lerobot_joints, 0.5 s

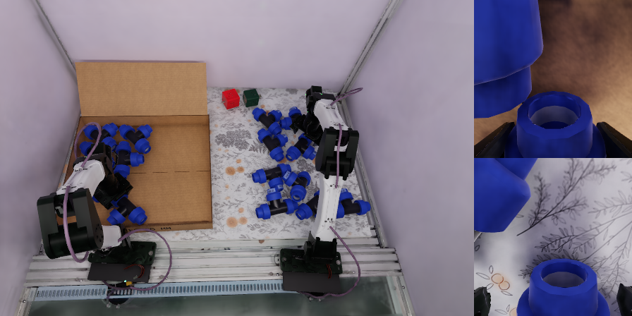R joints -1 138 118 -65 4 36, 486 -326 31, 7 -9 -99, -60 -80 2, 87. L joints 16 75 37 -51 -1 -36, 173 355 37, 0 0 -100, 79 -61 -1, 55. Camera -182 3 989, 50 -5 -87, 3 -100 7
{"right_j1.pos": -0.5, "right_j2.pos": 138.5, "right_j3.pos": 117.6, "right_j4.pos": -64.6, "right_j5.pos": 4.5, "right_j6.pos": 35.8, "right_grip.pos": 94, "left_j1.pos": 15.7, "left_j2.pos": 75.0, "left_j3.pos": 36.6, "left_j4.pos": -51.3, "left_j5.pos": -0.7, "left_j6.pos": -36.2, "left_grip.pos": 59}

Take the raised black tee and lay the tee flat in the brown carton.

{"right_j1.pos": -0.6, "right_j2.pos": 138.6, "right_j3.pos": 116.1, "right_j4.pos": -63.9, "right_j5.pos": 4.4, "right_j6.pos": 36.0, "right_grip.pos": 93, "left_j1.pos": 15.5, "left_j2.pos": 75.5, "left_j3.pos": 35.8, "left_j4.pos": -50.6, "left_j5.pos": -0.4, "left_j6.pos": -36.3, "left_grip.pos": 43}
